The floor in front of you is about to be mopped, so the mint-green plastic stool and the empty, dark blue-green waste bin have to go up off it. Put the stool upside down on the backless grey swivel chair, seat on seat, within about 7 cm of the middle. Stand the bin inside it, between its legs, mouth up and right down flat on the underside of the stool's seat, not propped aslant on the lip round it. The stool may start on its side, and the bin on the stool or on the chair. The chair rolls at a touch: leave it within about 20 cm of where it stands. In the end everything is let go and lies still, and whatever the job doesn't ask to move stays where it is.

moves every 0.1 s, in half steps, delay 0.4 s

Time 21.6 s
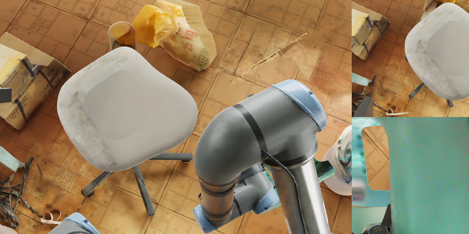C569 R577840352552579533566439543057 L401711344502588547600501493088

R429362559526448480490
R418370555529446483490
R410372552529446485490
R397382546530446489490
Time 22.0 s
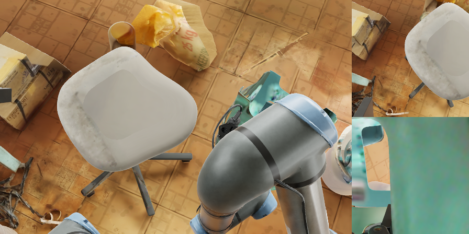C569 R566811365545563563537423551057 L401711344502588547600501493088

R388388540530446491490
R373400533531446495490
R365408528531446497490
R353430518531444499490
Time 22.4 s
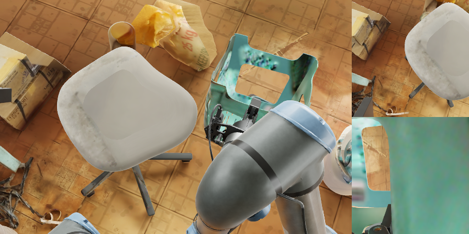C569 R550789374524546585512411545057 L401711344502588547600501493088

R348442513530444501490
R340472501528444505490
R338486497525446506490
R342520490521446508490
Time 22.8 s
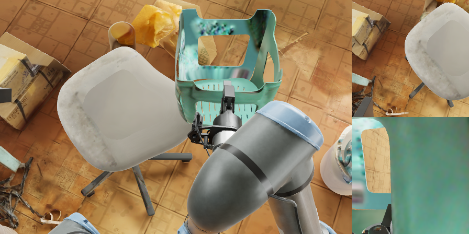C569 R525774379493529596498404529057 L401711344502588547600501493088

R347538491519448507490
R362572489515452509490
R376588491513456508490
R410602493509466506490
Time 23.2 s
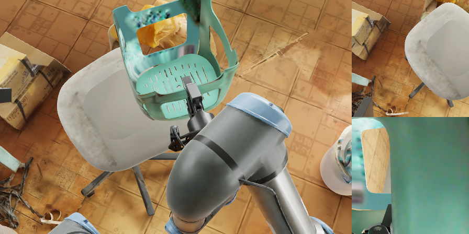C569 R496774378460514591494401512057 L401711344502588547600501493088

R432600497505474505490
R465584500504486503490
R478568500502492502490
R494546499
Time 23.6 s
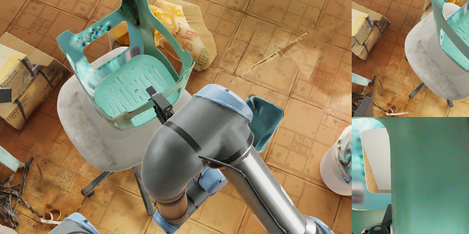C569 R475790377437506578496400504057 L401711344502588547600501493088

R494536499
R498516500
R498504500
R500494500
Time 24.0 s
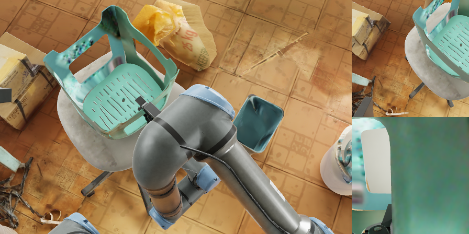C569 R471802377434505575497400503057 L401711344502588547600501493088

R500494500
R500494500
R500494500
R500496500
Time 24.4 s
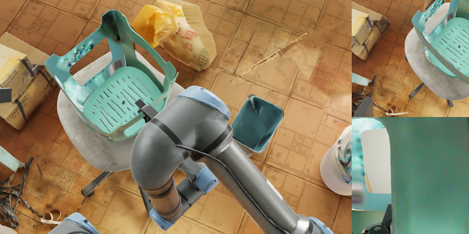C569 R471804377434504575497400503057 L401711344502588547600501493088

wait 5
R500502500
R500504500
R500508500
R500510498
R500510498
R500508500
R500510500
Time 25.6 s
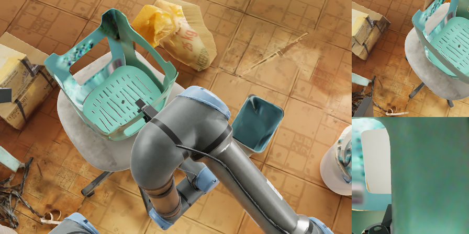C569 R471804377433504575497400503057 L401711344502588547600501493088

R500510500
R500510498
R500508500
R500510500
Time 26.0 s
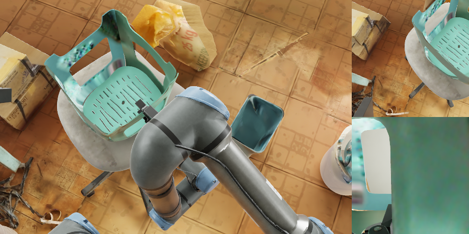C569 R471805377434504575497400503057 L401711344502588547600501493088

R500510500
R500510498
R500508498
R500510500
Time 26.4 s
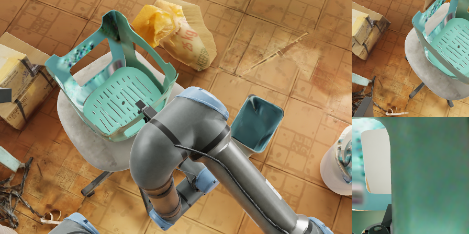C569 R471806377434504575497400503057 L401711344502588547600501493088

R500510500
R500512500
R500512498
R500512500
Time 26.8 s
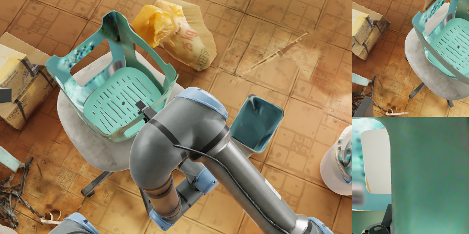C569 R471807377434503575498400503057 L401711344502588547600501493088

R500500500500500500490
R500500500
hold
hold
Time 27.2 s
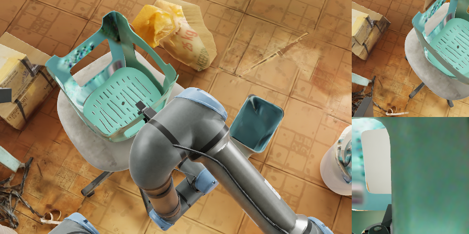C569 R471807377434503575498400502057 L401711344502588547600501493088

hold
R500502500500500500531
R500502498500500500531
R500502498500500500531
R500504500498500500524
R510504491498500500511
R517502481
